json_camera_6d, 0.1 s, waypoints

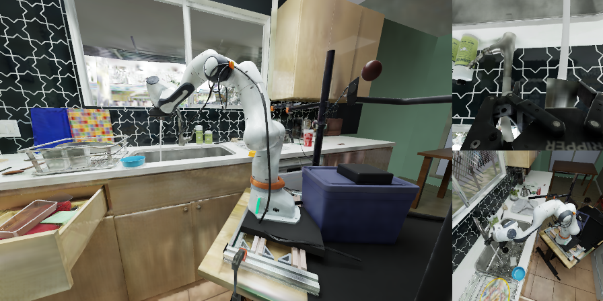R -459 -232 1121, -18 44 88, -97 6 -23, 88. Camera 266, 0 -97 -22
{"arm": {"position": [-0.459, -0.232, 1.121], "rotation": [0.156, 0.897, -0.414, -0.971, 0.062, -0.231], "gripper": 0.088}}

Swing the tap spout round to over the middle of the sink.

{"arm": {"position": [-0.455, -0.239, 1.133], "rotation": [0.170, 0.897, -0.408, -0.966, 0.071, -0.247], "gripper": 0.088}}
